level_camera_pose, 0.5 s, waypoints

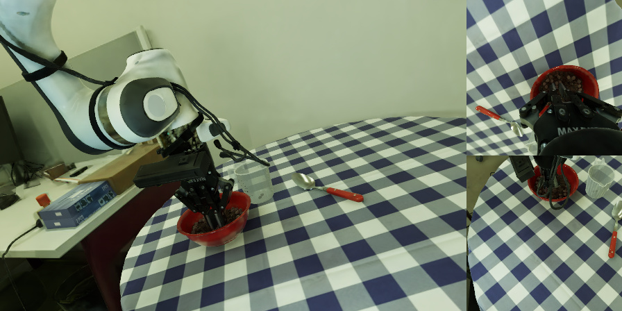R -136 304 569, 0 100 0, -94 0 35, 16. Camera 348, -10 30 95, 95 32 0
R466576392500600500406500535016

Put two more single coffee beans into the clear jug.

R466576392500600500407500536016
